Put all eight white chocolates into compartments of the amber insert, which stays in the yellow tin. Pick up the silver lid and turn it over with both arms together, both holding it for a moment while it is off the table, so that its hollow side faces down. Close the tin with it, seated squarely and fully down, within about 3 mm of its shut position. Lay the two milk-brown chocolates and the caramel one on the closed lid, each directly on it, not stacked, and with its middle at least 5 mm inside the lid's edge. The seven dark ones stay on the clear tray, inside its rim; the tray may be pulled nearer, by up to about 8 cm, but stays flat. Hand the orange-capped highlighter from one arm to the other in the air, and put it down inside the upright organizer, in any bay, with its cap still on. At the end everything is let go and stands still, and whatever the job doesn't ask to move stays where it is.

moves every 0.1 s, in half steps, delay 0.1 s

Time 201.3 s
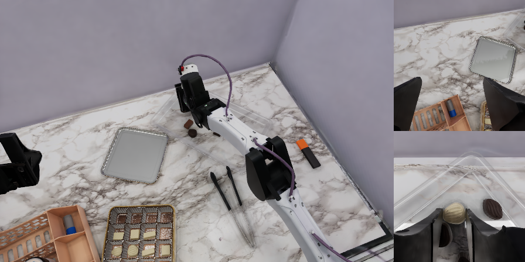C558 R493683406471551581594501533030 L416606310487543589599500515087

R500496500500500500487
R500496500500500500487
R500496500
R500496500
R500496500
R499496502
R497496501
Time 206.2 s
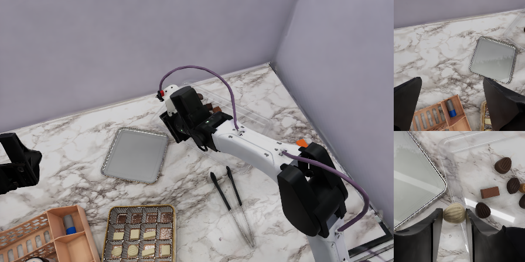C558 R486667361451566556573497568030 L416606310487543589599500515087

R494444392498462493490
R493446407500466494490
R487444405499464496490
R487446405499462496490
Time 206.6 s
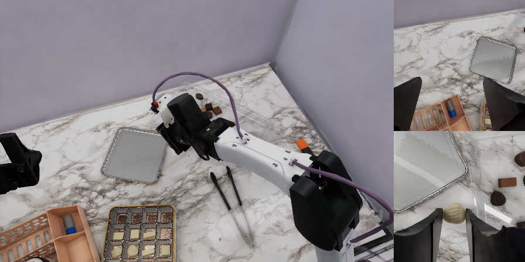C558 R485665351447570548565496576030 L416606310487543589599500515087

R492454392498460493490
R493454407498466493490
R490454404499464496490
R491456402499464496490
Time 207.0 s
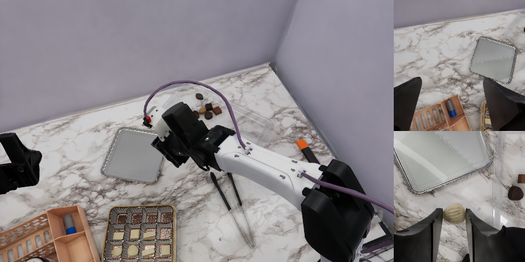C558 R483663338444573539553496585030 L416606310487543589599500515087

R494462391497460495490
R494462405497466495490
R492462404499464497490
R490464404499464497490
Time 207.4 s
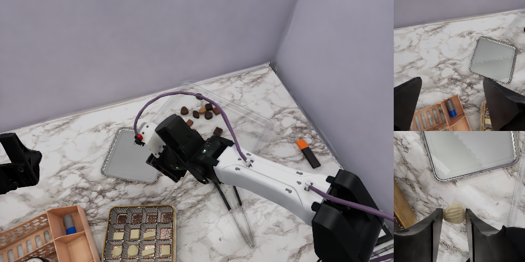C558 R481662326442576530541496591030 L416606310487543589599500515087

R492470392499462496490
R493466407499466497490
R492468404498466499490
R496470406498466499490
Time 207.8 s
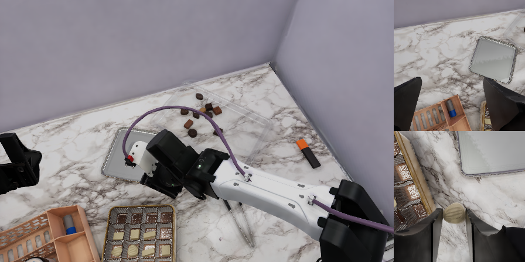C558 R478663313441578521529496596030 L416606310487543589599500515087

R496474393499462497490
R496472406500466500490
R497472408500466500490
R504474419498470499490
